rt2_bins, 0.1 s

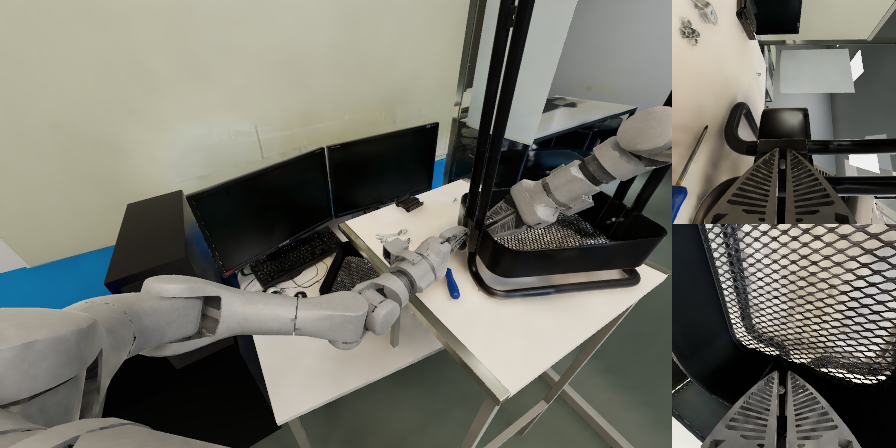R 646 -176 102, 26 55 -79, -88 -19 -43, 10. L 639 -129 102, 79 -61 -3, 3 -2 100, 8. Base. Head 13 36. Camera 47 35 547, 79 22 -58, 20 -98 -9

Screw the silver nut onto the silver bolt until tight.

0 128 128 128 131 117 128 232 128 128 128 128 128 128 239 128 128 128 128 128
